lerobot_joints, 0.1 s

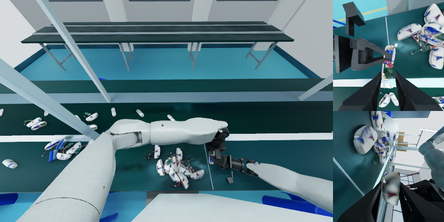R joints -7 -75 67 104 69 17 -42, 294 -219 95, 25 95 -20, -1 21 98, 37. L joints 55 10 -90 -95 -26 -13 82, 331 -213 139, -20 -11 -97, 14 98 -14, 32. Torso joints -250. Base. Head 0 54. Camera 160 59 791, 58 0 -81, 0 -100 0
{"right_j1.pos": -7.3, "right_j2.pos": -75.2, "right_j3.pos": 66.9, "right_j4.pos": 103.5, "right_j5.pos": 69.4, "right_j6.pos": 17.3, "right_j7.pos": -42.3, "right_grip.pos": 41, "left_j1.pos": 54.6, "left_j2.pos": 9.6, "left_j3.pos": -89.7, "left_j4.pos": -95.4, "left_j5.pos": -25.9, "left_j6.pos": -13.4, "left_j7.pos": 81.9, "left_grip.pos": 35, "t1.pos": -249.7, "forward.pos": 0.0, "left.pos": 0.0, "turn_left.pos": 0.0, "pan.pos": 0.0, "tilt.pos": 54.4}

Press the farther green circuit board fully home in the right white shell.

{"right_j1.pos": -7.3, "right_j2.pos": -75.1, "right_j3.pos": 66.9, "right_j4.pos": 103.5, "right_j5.pos": 69.4, "right_j6.pos": 17.4, "right_j7.pos": -42.9, "right_grip.pos": 0, "left_j1.pos": 54.6, "left_j2.pos": 9.6, "left_j3.pos": -89.9, "left_j4.pos": -94.9, "left_j5.pos": -26.1, "left_j6.pos": -13.4, "left_j7.pos": 81.6, "left_grip.pos": 37, "t1.pos": -249.7, "forward.pos": 0.0, "left.pos": 0.0, "turn_left.pos": 0.0, "pan.pos": 0.0, "tilt.pos": 54.5}
